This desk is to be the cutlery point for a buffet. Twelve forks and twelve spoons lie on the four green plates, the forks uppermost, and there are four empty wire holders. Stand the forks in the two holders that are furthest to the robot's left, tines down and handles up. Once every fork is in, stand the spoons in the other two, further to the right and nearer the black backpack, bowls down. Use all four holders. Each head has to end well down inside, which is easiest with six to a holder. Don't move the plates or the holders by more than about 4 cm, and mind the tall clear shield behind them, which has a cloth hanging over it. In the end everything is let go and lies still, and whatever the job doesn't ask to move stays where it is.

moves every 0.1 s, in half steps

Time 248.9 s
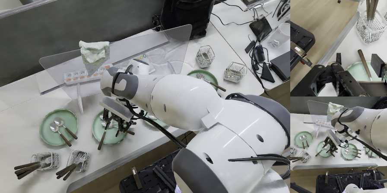C568 R463707286462569438414500552055e537580254

R588512551521498486500
R588510551521498486507
R588510551523498486500
R588510551523498486506
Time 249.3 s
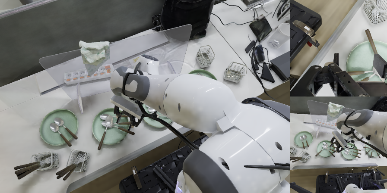C568 R476709294467577446414500551062e541578251

R588510551523498486500
R588510551523498486507
R588510551523498486500
R588510551521498486506
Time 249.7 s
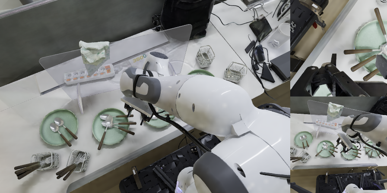C568 R487711300472584454414500551069e545577249

R588510551521498486500
R588510553521498486507
R588510553523498486500
R588508553523498488506
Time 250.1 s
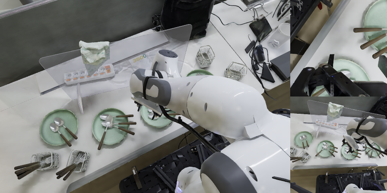C568 R501713309479591464414500551076e548576247

R588508553521496488500
R590508553521496488507
R590508553521496488500
R590510553521496488506
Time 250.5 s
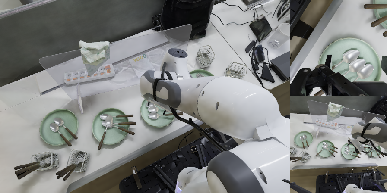C568 R514715316484595473414500551083e551576246

R590510553521496488500
R590510553521494488506
R590508555521494488500
R590508555521494488500
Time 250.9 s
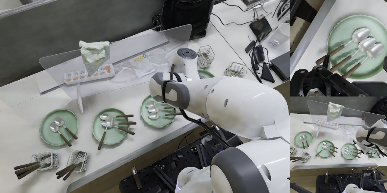C568 R527716324490598483414500552089e553576245

R590508555521492488500
R590510555521492488500
R590510555519492489500
R592512555519492489500
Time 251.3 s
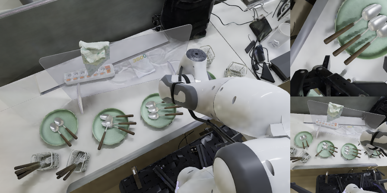C568 R539717331495600494415499552089e554576245

R594514557519490487500
R596518557517490485500
R596520557517490485500
R596522559517490485500
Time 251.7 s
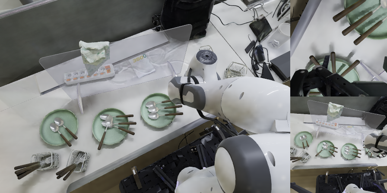C568 R550717337499600503415498552089e555576246

R596522559515490485500
R573520546511490489500
R567520543509490489500
R561518543507490488500
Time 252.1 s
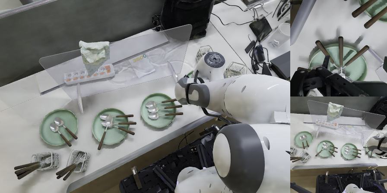C568 R561719343503599511414497552089e555577250

R559516543507490488500
R555514540505490488500
R549512540505492488500
R545512538505492488500
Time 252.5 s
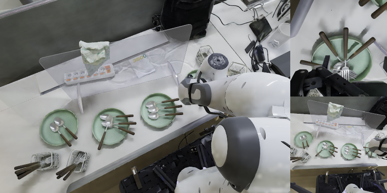C568 R566720346506599515414497551089e555577253

R541512535503492490500
R540512533503492490500
R536510531501490490500
R536510531501490490500
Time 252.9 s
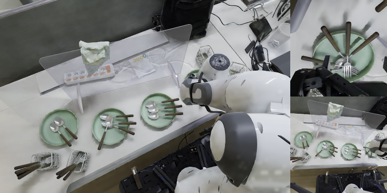C568 R569720348507598517414497552089e555578254

R536510531501490492500
R536510529501490492500
R530510526501492492500
R524510524501492492500
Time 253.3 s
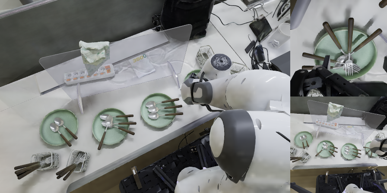C568 R571720349508598518414497551089e555578255

R520510522498492494500
R518510521498492494500
R519508519498492494500
R517508517498494494500
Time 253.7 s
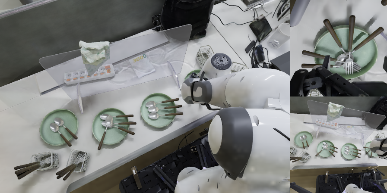C568 R572721350509598518413498550089e555578256

R513506513498496496500
R507504509
R502502504
hold
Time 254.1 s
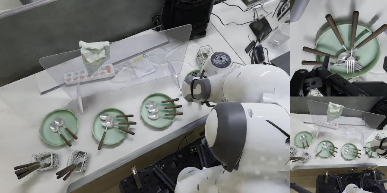C568 R574722352510598518412501548089e554579259

R496498498
R496496496
R496496496
R496496496
R496496496
R496496496
R496496496
R496496496
R496496496
R498496496
R498498496
R498500494
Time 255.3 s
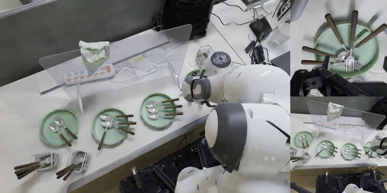C568 R574721352510598518412500548089e554579259

R498500494
R498500496
hold
hold
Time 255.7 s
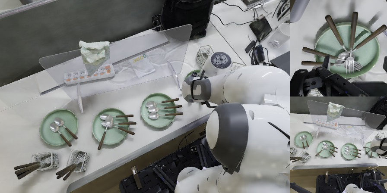C568 R573721352510598518412500548089e554579259

hold
hold
R494518494500500500460
R487536487500500500460
R479558480500500500460
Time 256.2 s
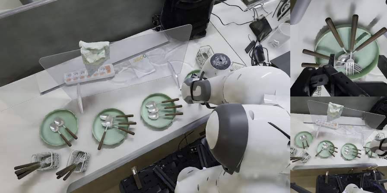C568 R573723350510598518412500548070e554579259

R474576478502500500462
R474590478502500498472
R475598480500500498482
R483598487500500498492
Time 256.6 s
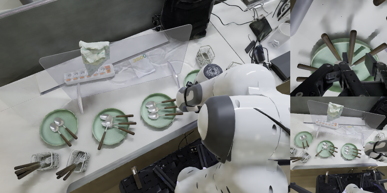C568 R569731346509598518412500547036e551581264

R488590493
R498580500
R506558502
R508550507
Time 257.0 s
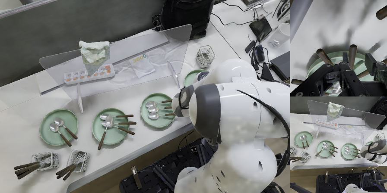C568 R566742343510598518412500548036e549586274

R507544511
R507542515
R507542515
R507538517
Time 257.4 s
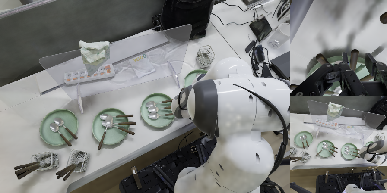C568 R566745342510598518412500548036e549588277

R507538517
R507538517
R507538517
R507534517
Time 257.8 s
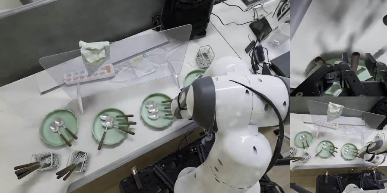C568 R566748343510598518412500547036e549590280

R505528514
R505524514
R505520514
R505520514
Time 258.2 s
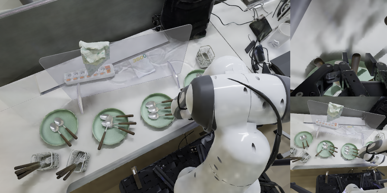C568 R566749343510598518412500547036e549591281

R505518514
R505518512
R503514508
R502508504
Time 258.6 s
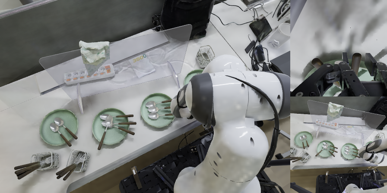C568 R567751345510598518412500548036e549592284

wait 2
R500496498
R500494498
R500494498
R498496498
R498496498
R498496498
R498496498
R498496498
R498496498
R498496498
R498496498
R498496496
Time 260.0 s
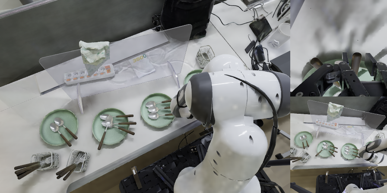C568 R567751345510598519412500547036e549593284

R498498496
R500498494
R500500494
R500500496
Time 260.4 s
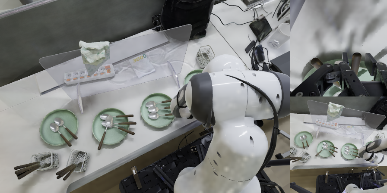C568 R567751345510598518412500547036e549593284

hold
hold
hold
R500500500500500500464
R500500500500500500464
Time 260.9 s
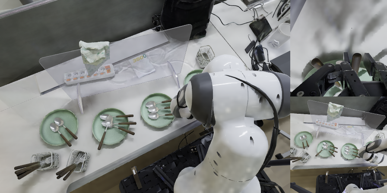C568 R567751345510598518412500547027e549593284

R500500500500500500468
R500500500500500500479
R500500500500500500485
R500500500500500500486
R500500500500500500486
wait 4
R500492500
R500484500
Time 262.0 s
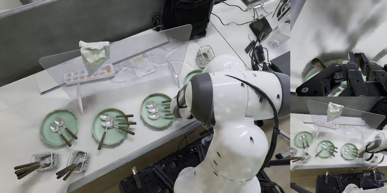C568 R567751345510598519412500547015e549592283

R498468500
R498456498
R489440489496500500490
R479428482494500502490
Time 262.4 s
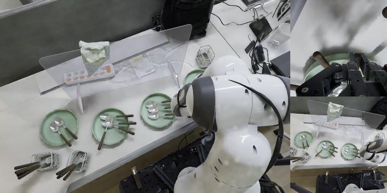C568 R567747345510598519412500548015e549590280

R448420466490500505490
R420418450485502509490
R406430441483504511490
R402442438483504511490
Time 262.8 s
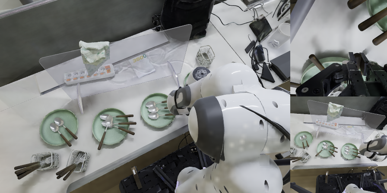C568 R556736339506599511411501546015e548582265

R416456444485506509490
R424464446485506507490
R426468450485506507490
R427472452485506507490
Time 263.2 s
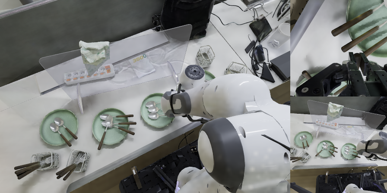C568 R544731331502600503411500546015e550578255

R421470454485506507490
R417470454485508509490
R417472456485508509490
R415470455485508509490
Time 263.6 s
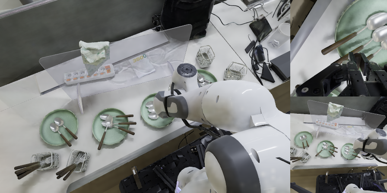C568 R532727324498600495411500546015e551577249

R415470453485508509490
R417470456485510509490
R417468458483510509490
R415468457483510509490
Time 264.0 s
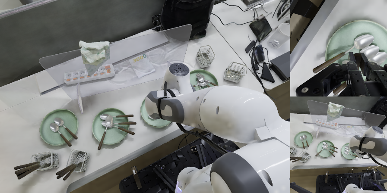C568 R521723316493599487412499547015e552576244

R417468462483508507490
R414466465483508507490
R412464465481508507490
R414466467481508507490
